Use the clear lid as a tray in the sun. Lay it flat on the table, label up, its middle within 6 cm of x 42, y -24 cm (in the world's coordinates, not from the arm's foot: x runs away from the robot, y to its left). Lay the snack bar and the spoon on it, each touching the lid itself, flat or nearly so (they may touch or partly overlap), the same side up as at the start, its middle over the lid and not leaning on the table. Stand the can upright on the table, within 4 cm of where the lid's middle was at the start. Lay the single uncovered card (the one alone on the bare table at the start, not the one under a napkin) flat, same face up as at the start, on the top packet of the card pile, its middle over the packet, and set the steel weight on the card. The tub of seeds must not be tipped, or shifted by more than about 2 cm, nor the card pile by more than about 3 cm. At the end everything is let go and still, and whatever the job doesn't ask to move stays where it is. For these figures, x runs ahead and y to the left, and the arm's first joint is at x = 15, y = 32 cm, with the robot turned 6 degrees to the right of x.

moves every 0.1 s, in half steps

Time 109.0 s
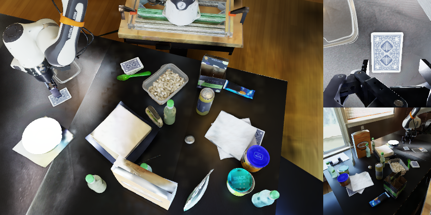C563 R387734386500600500555501416079e465605447

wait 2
R496528500
R492556498
R489582498
R484596495
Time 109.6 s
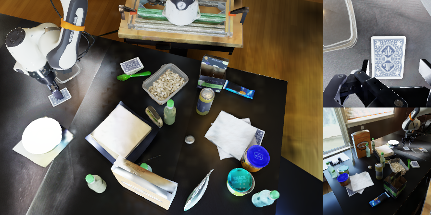C563 R388741387501600501555501416079e464609446

R481578493
R482554492
R483528490497498505500
R484512491495498504500
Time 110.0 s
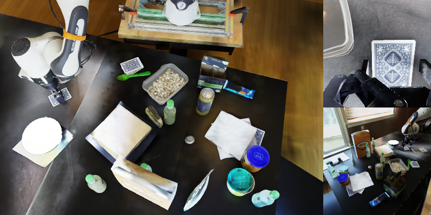C563 R387750387501600502554501416079e461616444

R488506493495498504500
R490504494
R491506495
R491506495
R493504496498498503494
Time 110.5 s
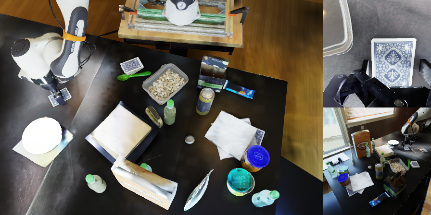C563 R386751387501600502554501416079e461616444

R493504496498498503494
R493502496498498503491
R493502496
R497502498498498503492
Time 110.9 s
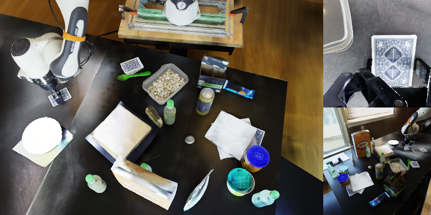C563 R385750386500600501554501416067e461617444

R500504500
R503504502500498500460
R506504501500498500460
R506506501500498500460
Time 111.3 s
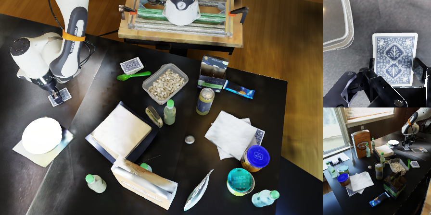C563 R385750386499600500554501416061e461616444

R508506502500498500460
R508490502500498500460
R508476502
R508436502
R508396502
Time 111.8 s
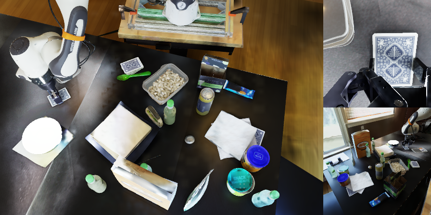C563 R383748385498600500554501416061e462615444

R513360505
R522338513503498495490
R531376518504498493490
R535422523504498493490
